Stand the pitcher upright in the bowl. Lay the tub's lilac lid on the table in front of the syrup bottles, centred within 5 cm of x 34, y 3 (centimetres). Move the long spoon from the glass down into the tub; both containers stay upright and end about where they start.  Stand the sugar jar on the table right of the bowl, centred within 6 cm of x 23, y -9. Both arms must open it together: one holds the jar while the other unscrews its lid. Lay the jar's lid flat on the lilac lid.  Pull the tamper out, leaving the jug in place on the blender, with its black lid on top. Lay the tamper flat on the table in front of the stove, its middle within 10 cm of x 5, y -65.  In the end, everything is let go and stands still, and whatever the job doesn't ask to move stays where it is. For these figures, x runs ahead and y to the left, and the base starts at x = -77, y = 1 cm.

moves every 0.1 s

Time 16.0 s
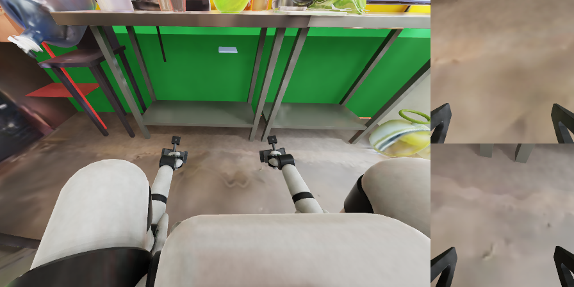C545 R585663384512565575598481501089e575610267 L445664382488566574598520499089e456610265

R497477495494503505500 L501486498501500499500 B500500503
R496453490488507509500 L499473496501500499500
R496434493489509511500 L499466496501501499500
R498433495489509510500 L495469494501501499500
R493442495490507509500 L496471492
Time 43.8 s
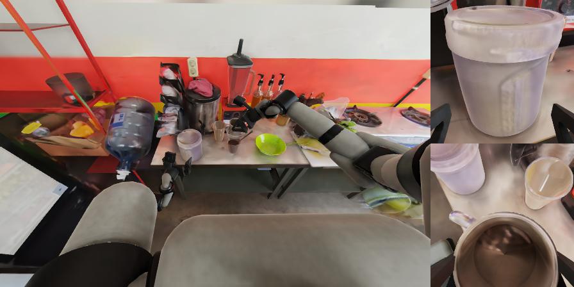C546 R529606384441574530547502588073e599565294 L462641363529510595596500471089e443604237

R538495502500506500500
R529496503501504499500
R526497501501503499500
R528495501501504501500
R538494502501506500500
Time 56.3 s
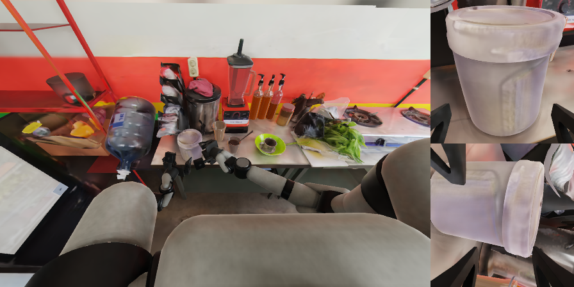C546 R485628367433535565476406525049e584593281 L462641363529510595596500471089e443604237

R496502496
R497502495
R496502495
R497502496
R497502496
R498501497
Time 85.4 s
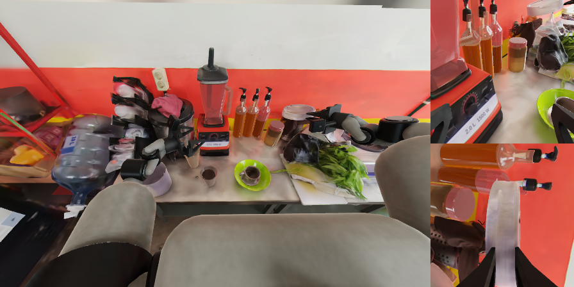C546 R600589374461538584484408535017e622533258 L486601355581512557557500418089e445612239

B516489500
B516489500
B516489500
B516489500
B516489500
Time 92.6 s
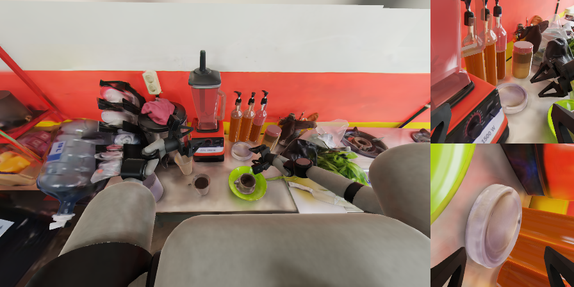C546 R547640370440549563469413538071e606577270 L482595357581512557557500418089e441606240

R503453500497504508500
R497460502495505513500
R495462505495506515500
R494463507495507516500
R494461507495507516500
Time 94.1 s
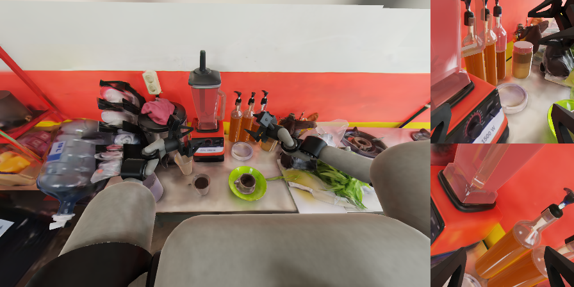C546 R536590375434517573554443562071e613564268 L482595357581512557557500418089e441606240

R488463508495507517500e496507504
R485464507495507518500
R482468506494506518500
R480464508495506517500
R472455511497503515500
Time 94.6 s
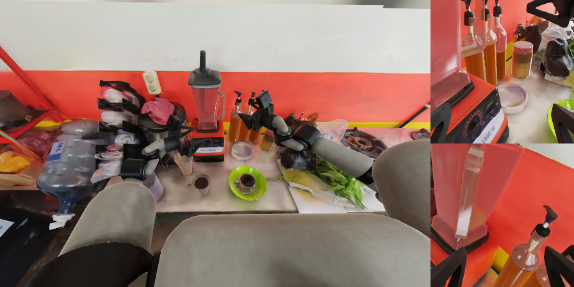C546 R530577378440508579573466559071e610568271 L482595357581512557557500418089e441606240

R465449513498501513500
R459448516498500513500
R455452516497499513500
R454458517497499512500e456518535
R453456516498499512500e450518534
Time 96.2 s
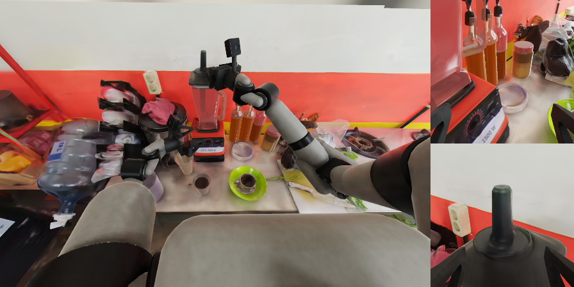C546 R495543392440493580580501560071e576579297 L482595357581512557557500418089e441606240

R499498500
hold
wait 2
R493491510
R486482519501501500500
R484481520
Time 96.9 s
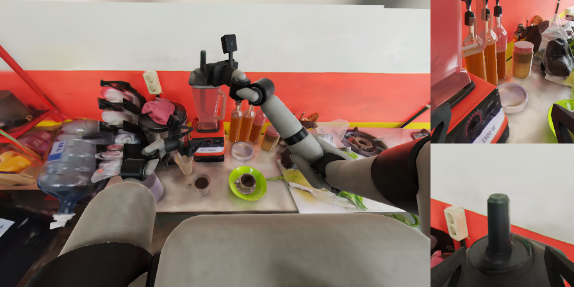C546 R492541397441494580580501559071e573577300 L482595357581512557557500418089e441606240

R485485515e473500509
R489494512e476505504
R491499509
R493503508
R494500507
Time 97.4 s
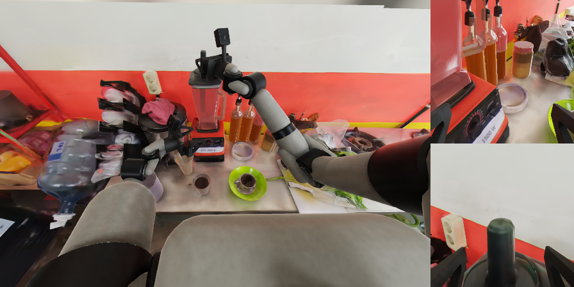C546 R488539402441493580580501559071e564576303 L482595357581512557557500418089e441606240

R494497506e486503501
R493493505e485503501
R494496505
R495502504
R498501503500500500460
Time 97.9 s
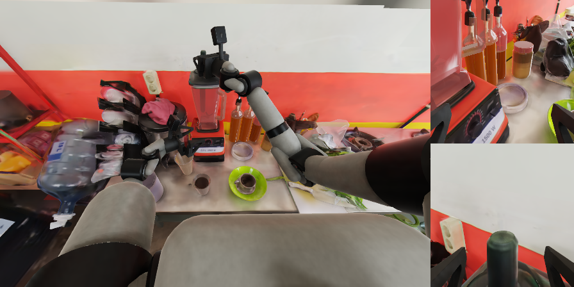C546 R485538405441493580580500560065e560576304 L482595357581512557557500418089e441606240

R499498500501500501460
R499498500501500501460
R499497500501499500463
R499498499500499500479
R499499499500500500483e497502499
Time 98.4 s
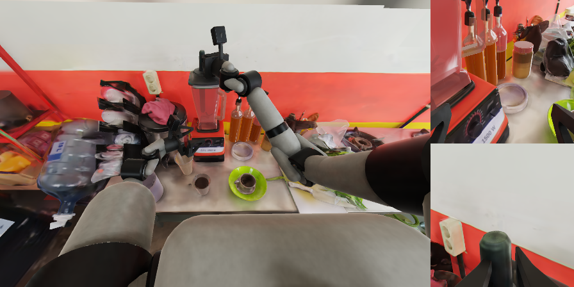C546 R485538405441492580580500560018e559576304 L482595357581512557557500418089e441606240

R500499500500500500484
R500499500500500501484
hold
hold
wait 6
R499475500
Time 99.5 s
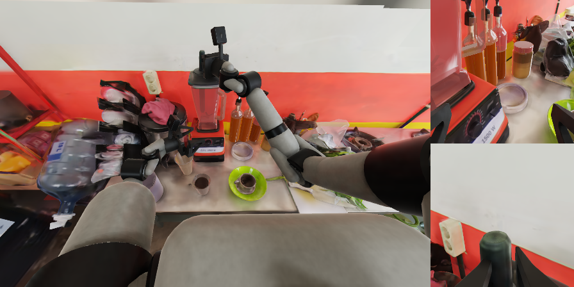C546 R485537405441493580580501559018e558576304 L482595357581512557557500418089e441606240

R499452500
R500433499
R498429498
R498436499e479465515
R499438500e478463513
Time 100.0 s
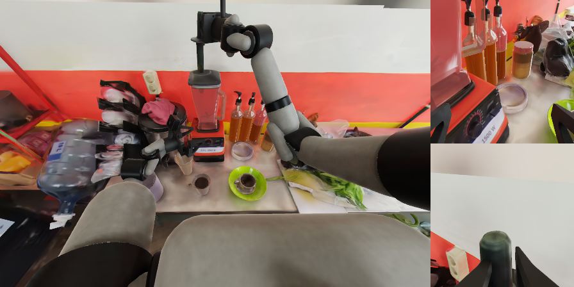C546 R486509405441492580581501559018e552562311 L482595357581512557557500418089e441606240

R497438499
R496436498
R501437497
R505438495
R519462493
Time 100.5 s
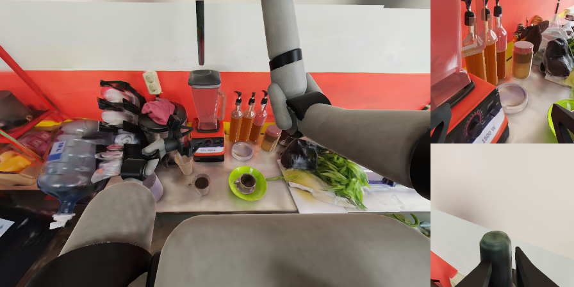C546 R488481405441491580581501559018e547543314 L482595357581512557557500418089e441606240

R529484492
R538500495
R532506504
R529511502499502497490
R529512496501501496490
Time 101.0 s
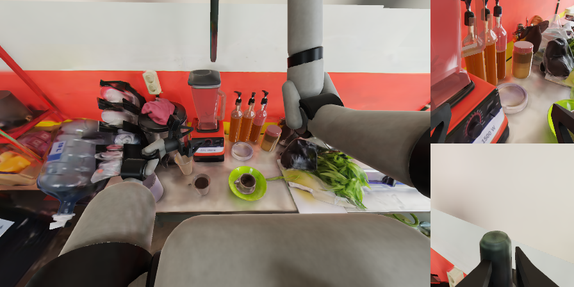C546 R500479402440491580580499560018e554545314 L482595357581512557557500418089e441606240

R532512497502503496490e519515497
R531521503503507491490e522516496
R526524502505509486490
R523528501506510483490
R522530501507510483490
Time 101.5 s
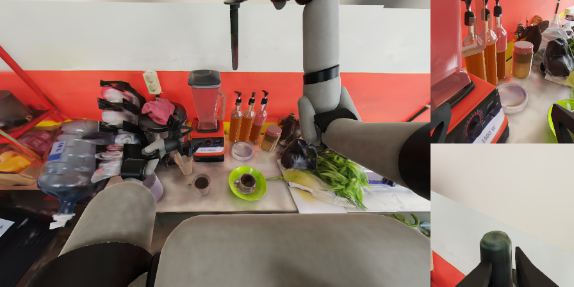C546 R512489401448494585584479550018e566552312 L482595357581512557557500418089e441606240

R523531502508510484490
R524531502507510484490
R526532502503507483490
R527531501500504482490
R520520501500502487490
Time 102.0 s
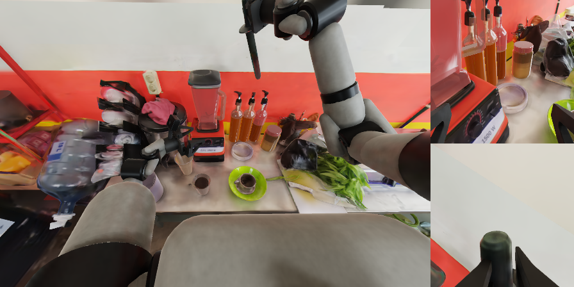C546 R523504401456501590579453539018e582556306 L482595357581512557557500418089e441606240

R518521501498501488490
R521526499497499485490
R521522500497500487490
R524523501497501486490
R523527500496499484490
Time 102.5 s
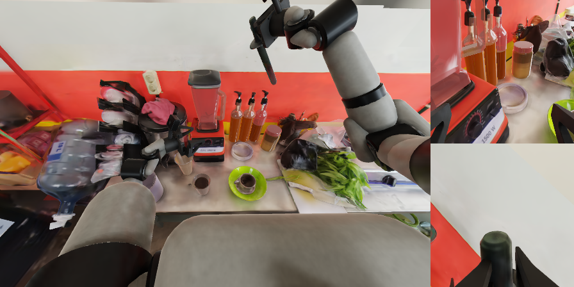C546 R531515400455515588567440544018e593553299 L482595357581512557557500418089e441606240

R521522500497500487490
R524521500498501487490
R522526498497499484490
R522523500497500487490
R524522501497501487490
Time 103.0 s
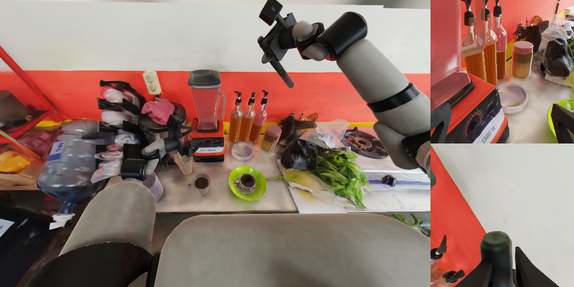C546 R540526400459528587551428547018e603547292 L482595357581512557557500418089e441606240

R524526500496500484490
R522522499497500487490
R523517500498500488490
R523519500497500487490
R523522500496500487490
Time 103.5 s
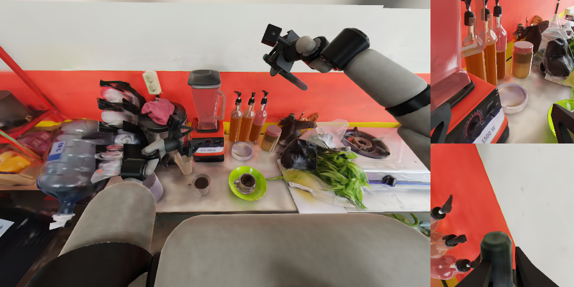C546 R549538399465542584534422553018e608543286 L482595357581512557557500418089e441606240

R516510500499500492490
R513504500500500493490
R513506500500501493490
R512508500499501493490
R512506500499500494490
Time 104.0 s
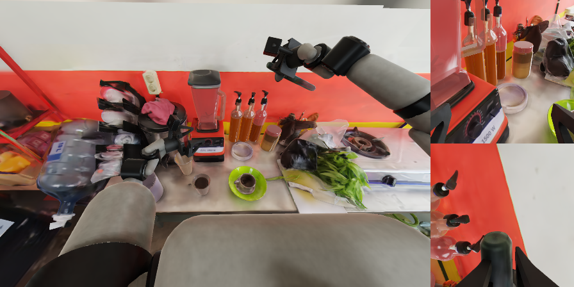C546 R553543399469547583525420555018e609540284 L482595357581512557557500418089e441606240

R510503500499500495490
R511502500500501495490
R509503500500500495490
R509503500499500495490
R509503501499500496490
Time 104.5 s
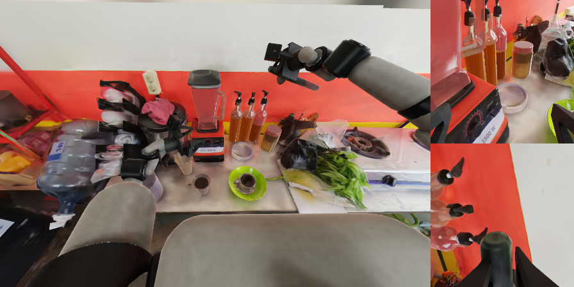C546 R556546399471550582520420556018e610539282 L482595357581512557557500418089e441606240

R508500501
R506498500
R505498500
R504498500
R504498501
R504498501
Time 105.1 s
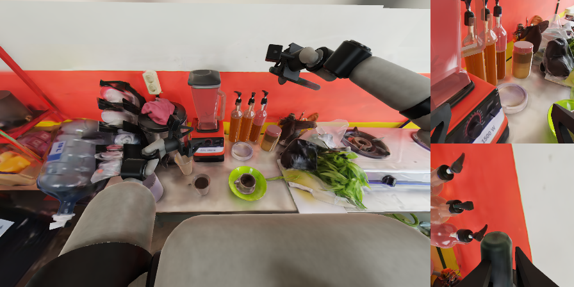C546 R557547399472551581519420556018e610539282 L482595357581512557557500418089e442606240

R503498500
R502498500
R501498500
R500498500
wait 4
B501495500
B503490500
B504485500
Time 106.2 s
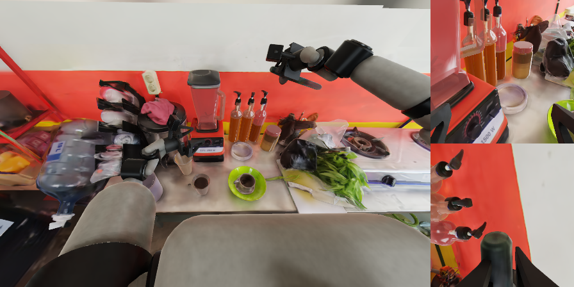C546 R558546399472551582518419556018e611538282 L482595357581512557557500418089e442606240

B505483500
B505482500
B505482500
B505482500
B506481500
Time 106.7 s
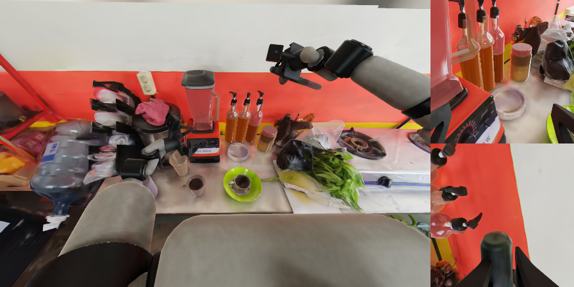C547 R559549398473551582519419556018e611541280 L483598356582512557557500418089e442609239

B506481500
B506481500
B506481500
B505482500
B505482500
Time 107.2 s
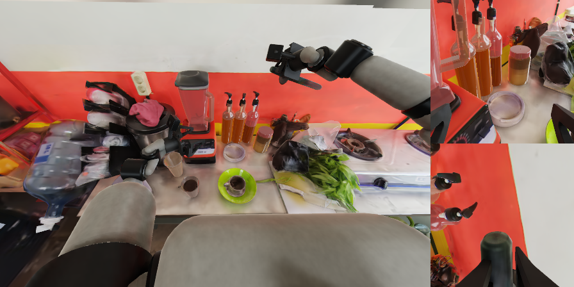C546 R558548399472551581518419556018e612540282 L483597356581512557558500418089e443608239

B505482500
B506482500
B506482500
B506482500
B506482500
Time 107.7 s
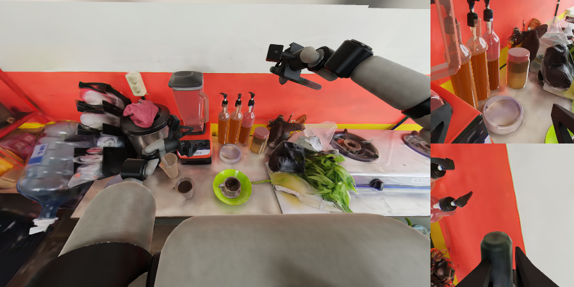C545 R558545396473551582519419556018e611537279 L482594354582512556557500418089e441605238

B505481500
B505481500
B505481500
B506481500
B506482500
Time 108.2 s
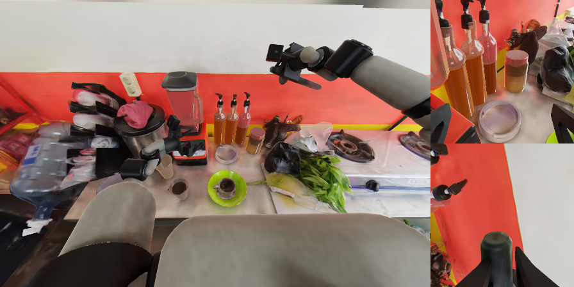C547 R559547399472551582518419556018e613539282 L484596357581512557557500418089e444607240

B506482500
B505482500
B505482500
B505481500
B506481500
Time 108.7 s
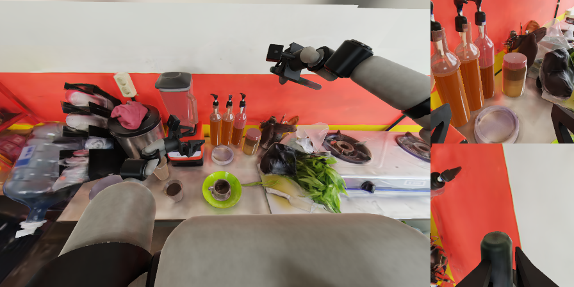C545 R555542397472551581518419556018e609534280 L480591354581512557558500418089e440602238

B506481500
B506482500
B506482500
B505482500
B505482500
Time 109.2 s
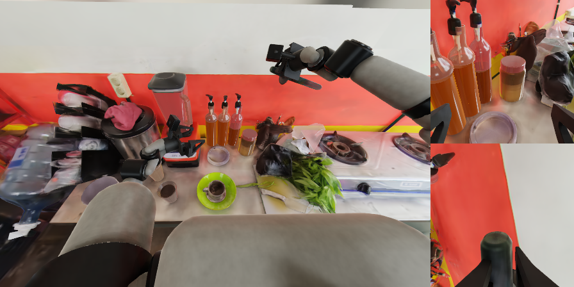C546 R563547395472551581518419556018e617539278 L488596352581512557558500418089e448607236

B505481500
B506481500
B504486500
B503491500
hold
